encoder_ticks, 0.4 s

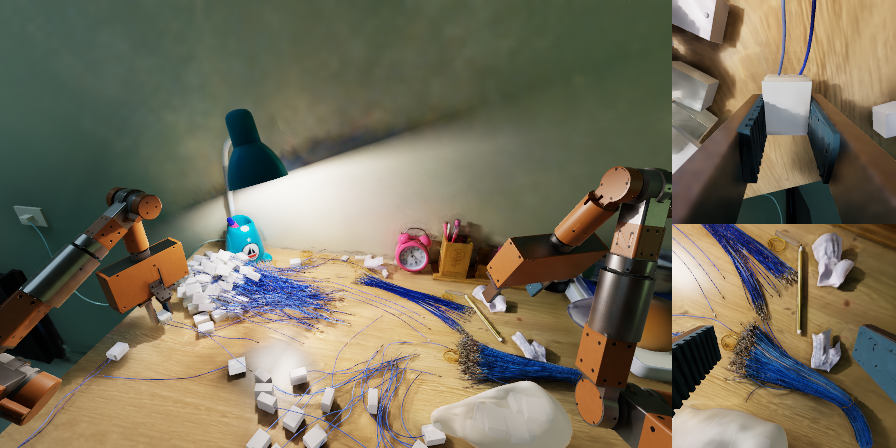R joints 157 -82 -83 -92 7 139 -15, 547 -347 158, 37 7 -93, 18 -98 -1, 88. L joints -146 -75 122 -72 -39 116 95, 611 406 44, 0 0 -100, -85 53 0, 24. Torso joints 0. Base. Camera 51 3 574, 88 0 -47, 0 -100 0
3838,1114,1102,1001,2131,3626,1881,88,383,1199,3438,1226,1602,3363,3128,24,0,0,0,2048

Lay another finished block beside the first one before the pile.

3838,1114,1102,1001,2131,3626,1881,88,388,1230,3464,1198,1566,3357,3284,13,0,0,0,2048
